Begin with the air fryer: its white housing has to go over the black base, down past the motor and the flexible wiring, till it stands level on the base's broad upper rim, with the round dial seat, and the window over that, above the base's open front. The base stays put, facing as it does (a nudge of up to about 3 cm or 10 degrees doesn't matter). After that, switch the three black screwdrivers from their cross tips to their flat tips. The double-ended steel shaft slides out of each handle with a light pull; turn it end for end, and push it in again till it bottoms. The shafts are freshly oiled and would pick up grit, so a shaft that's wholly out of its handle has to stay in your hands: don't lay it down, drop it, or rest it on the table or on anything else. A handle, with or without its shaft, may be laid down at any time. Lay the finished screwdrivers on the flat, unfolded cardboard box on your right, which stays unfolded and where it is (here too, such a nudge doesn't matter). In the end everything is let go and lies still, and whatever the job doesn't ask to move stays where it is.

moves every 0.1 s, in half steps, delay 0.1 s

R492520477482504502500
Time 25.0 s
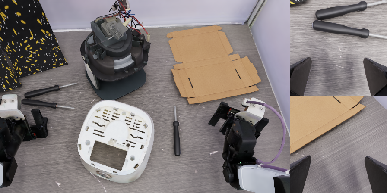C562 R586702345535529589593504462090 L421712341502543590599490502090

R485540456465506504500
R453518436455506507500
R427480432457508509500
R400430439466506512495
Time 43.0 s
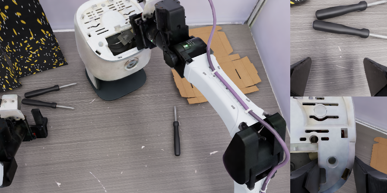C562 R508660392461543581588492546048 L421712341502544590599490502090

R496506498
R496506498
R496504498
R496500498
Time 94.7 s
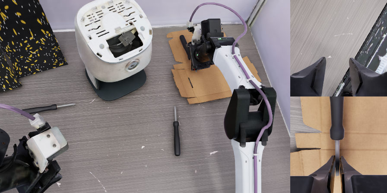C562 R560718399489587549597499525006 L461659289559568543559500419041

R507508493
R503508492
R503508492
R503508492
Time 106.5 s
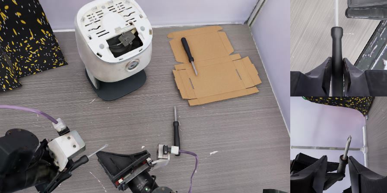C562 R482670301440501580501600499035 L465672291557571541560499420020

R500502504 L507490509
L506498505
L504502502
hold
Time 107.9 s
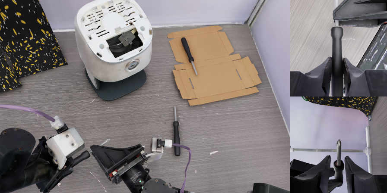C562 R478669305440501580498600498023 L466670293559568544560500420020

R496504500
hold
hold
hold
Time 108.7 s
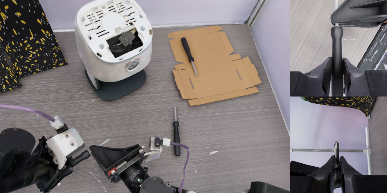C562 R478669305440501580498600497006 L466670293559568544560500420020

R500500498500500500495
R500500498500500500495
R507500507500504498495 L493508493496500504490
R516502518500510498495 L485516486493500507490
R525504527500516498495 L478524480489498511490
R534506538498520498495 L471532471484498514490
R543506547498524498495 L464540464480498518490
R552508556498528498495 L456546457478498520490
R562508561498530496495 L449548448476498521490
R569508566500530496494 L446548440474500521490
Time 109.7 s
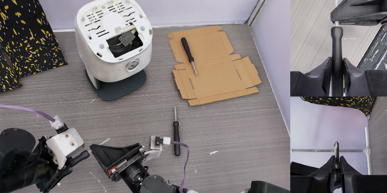C562 R478669306439502579498600496006 L466670293558569544560501420020

R575506565500530496494 L444544438476500518490
R578506563500528498494 L447542436476502516490
R571506550500524498494 L458536443479502512490
R562506539502520498494 L467532452481504508490
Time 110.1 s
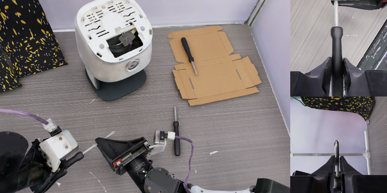C562 R482670311442503581499600496006 L462670291556569546562502421020

R548502525502516498494 L478532459483504506490
R530500505502508498494 L487526472487504505490
R521500496 L490524481489504505490
R519502496 L492524483489504505490
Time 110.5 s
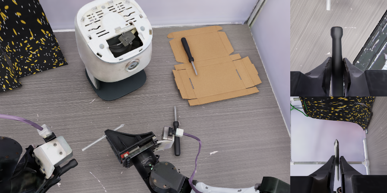C562 R487670316447503585498600496006 L459671288554572543562501421020

R518506498 L494522485490504503490
R518506498 L494520485492502503490
R516504498 L493518487492502503490
R510500499 L497514490494502503490
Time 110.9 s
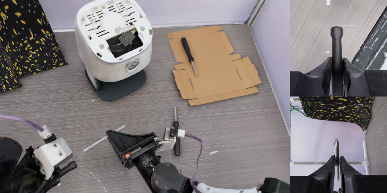C562 R488670316448503585499600496006 L459673286554574541561499421020

R506498501 L499506494
hold
hold
hold
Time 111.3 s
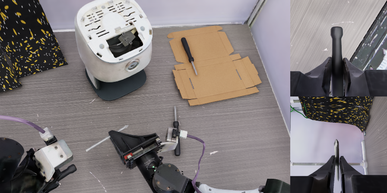C562 R489671316449503586500600496006 L458674285554575539560498420020

hold
hold
hold
hold
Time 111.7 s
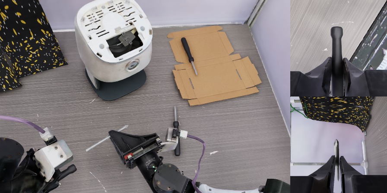C562 R489670316449503586500600497006 L458674285554575539560498420020

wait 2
R498510498517498470495 L503496506502498498490
R498518496535496439495 L509492513504498496490
R498520496559494400495 L518488520509498495490
R499518494576492375495 L525482529511498491490
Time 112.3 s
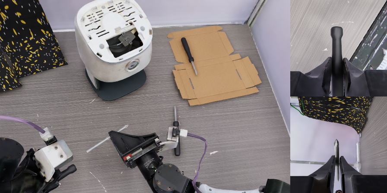C562 R489671316449502586513599505006 L458674285554575539560498420020

R495514493583492362495 L533478534513500489490
R491508493586490358495 L534478538513498489490
R485498492588490359495 L534478536511498491490
R485486492587490363495 L533478532511498491490
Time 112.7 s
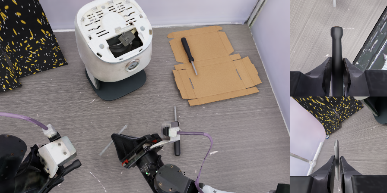C562 R491673315447501585564567539006 L461672288557572540559499419020

R487478493591492365495 L525478529509496491490
R489472495593494367495 L521476526509496491490
R485468492596496372495 L516478522509496493490
R483468492598496374495 L514478518509496493490
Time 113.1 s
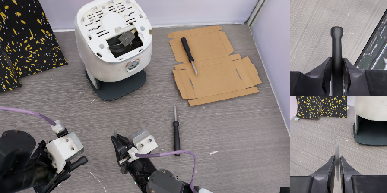C562 R489672314443500582582507556006 L464673290557572540558499418020

R479474492598496374495 L510478515507496495490
R477478489600496374495 L511480513507496495490
R473476489598494380495 L509480513507494495490
R469474485595494386495 L509480513507494495490
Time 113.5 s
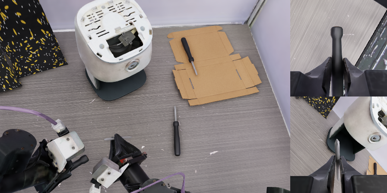C562 R489671312439500579556430543006 L465673291558571540558499418020

R469478485581492402495 L507480513507496495490
R471482485569494419495 L505482511504496496490
R475488487546494447495 L503484508
R477494489528496469495 L501488506
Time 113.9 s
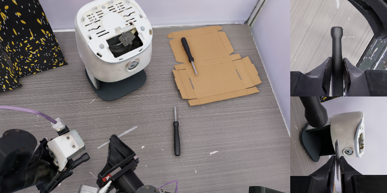C562 R487671311436501577513402512006 L466671292558569542559500419020

R479496490514496485495 L500494502
R481498492507496493495
R481498492
R481498492
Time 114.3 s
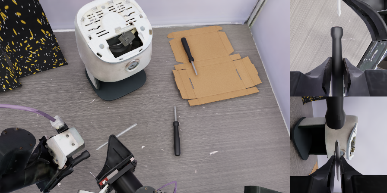C562 R487670310436501577502400503006 L466670293558569543560500420020

R481500492
R481500492
R483498494
R486494496
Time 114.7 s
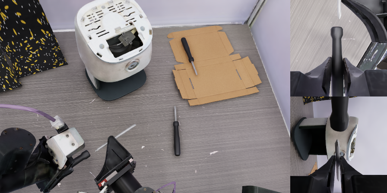C562 R486671310435502576501400503006 L466670293558569543560500420020

R492492499
R496496500
hold
hold
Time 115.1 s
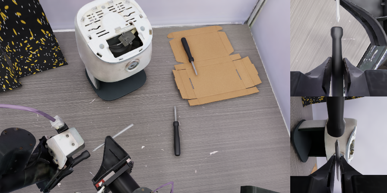C562 R484670309435501576502400503006 L466670293558569543560500420020

hold
R496500500498500504495
R494502497
R492502497498498504495
R494500499
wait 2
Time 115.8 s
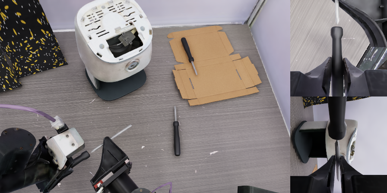C562 R483670309434501575502400503006 L466670293558569543560500420020

hold
hold
hold
R490500495498492502495
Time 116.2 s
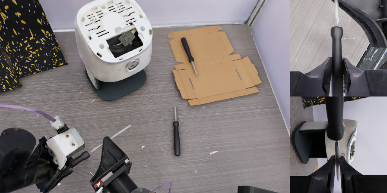C562 R483670309434501575503400503006 L466670293558569543560500420020

R481500490500486502495
R481500490500486502495
R485500490500488500495
R490500495500492500495
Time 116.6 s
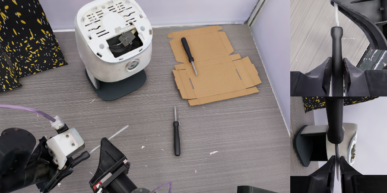C562 R481670308431501573503400504006 L466670293558569543560500420020

R496498498
R498500496500506500495
R500500496500518500495
R485500486500512500495 L502498502
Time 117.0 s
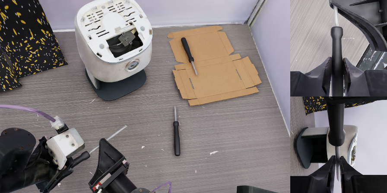C562 R480670308430501572504400504006 L466670292558569543559500420020

R476498477500502500495 L504498504502500498490
R475498475500494500495 L509490509507502495490
R473496473500488500495 L516484516509502491490
R476496477500488500495 L516484516509502491490
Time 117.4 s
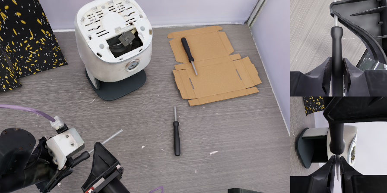C562 R478670305432500574504400504006 L466670292558569543560500420020

R476496477500486500495 L516484516509502493490
R476498477500486500495 L516484516509502493490
R476496477500486500495 L516484516509502493490
R476496479500486500495 L514484516509502493490
R476496479500486500495 L514484516509502493490
R478496480500488500495 L514486516509502493490
R478498480500488500495 L516484516509502493490
R478498480500488500495 L514486516509502493490
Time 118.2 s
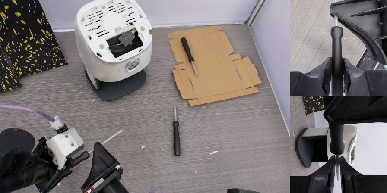C562 R478670305433500574504400504006 L466670292558569543560500420020

R480498480502488500495 L515486514509502493490
R480498480502488500495 L514486516509502493490
R491500491500494500495 L507494507504500496490
R504500500500502500495 L500502500500500500490
R504500500500502500531
R502500500500502500531
R504502500500502500527
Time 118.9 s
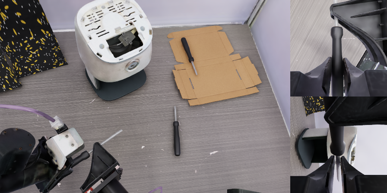C562 R476670304431500572504400504022 L466670293559568544560500420020

R517506514500508498500 L496508496
R524510521500512496500 L495510493
R526510523500514496500 L495510493
R524510521500514496500 L495510493
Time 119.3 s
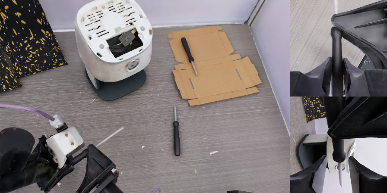C562 R474669302428500570505400504036 L467669294559567545560501420020

R513508511500496498500 L495510493
R502506504502480500500 L495510493
R506508505504454500500 L497510494
R512508501506432501500 L497508494
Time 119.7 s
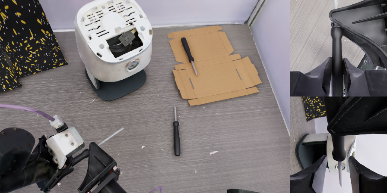C562 R475669303429500570505400504036 L467669293559567544560501420020

R535500514506426503500 L498506496
R550490522506426505500 L498504498
R552482526506450505500
R550486526506472503500
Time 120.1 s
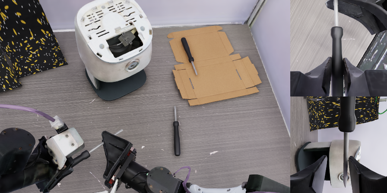C562 R481673311414501551502400506036 L466670293559568544560500420020

R524488501504480502500
R510496485502484500500
R504498482502490500500
R505498487502494500500
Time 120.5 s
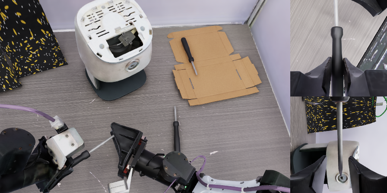C562 R487671316409499542504400505036 L466670293559568544560500420020

R507498489
R509498491
R509498493
R504496496
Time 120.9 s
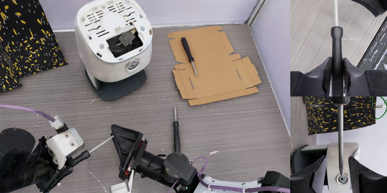C562 R487672315409499541503400505036 L466670293559568544560500420020

hold
hold
R502502502
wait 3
R500502502500500498464
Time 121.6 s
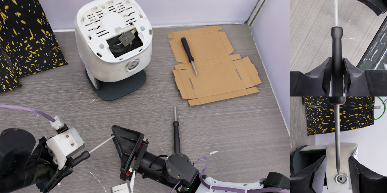C562 R487671314408498540504400505036 L466670293558569543560500420020

R500502502500500498464
R500502500500500500477
R500502500500500500495
R500502500500500500495
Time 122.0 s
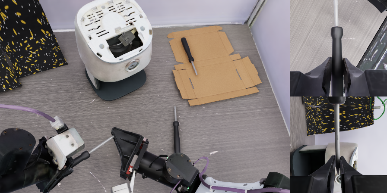C562 R487671314408498540504400504006 L466670293559568543560500420020

R500502500498500500495
R493500491500494500495 L505492507504500496490
R484500480500488500495 L513486513507500493490
R475498469500482500495 L520478520511502489490
R466496458500476500495 L525470527515502488490
R461494450502472502495 L531462534518502484490
R454492443502466502495 L536456538520502480490
R449490434502462502495 L542450543524502479490
R444490425502458502495 L547444547527504475490
R436488419502454502495 L550438554529504473490
R431486412502450502495 L556432558533504471490
R424486403502446504494 L558426561534504469490
R419484397502444504494 L562420563538504468490
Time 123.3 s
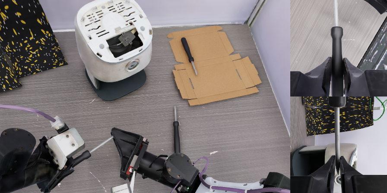C562 R487671313408498539504400504006 L467670293559568544559500419020

R413486392502442504494 L559416565538504466490
R417486396502446502494 L556420560536504468490
R428488408500452502494 L546424555533502471490
R435490412500456502494 L545426553533502473490
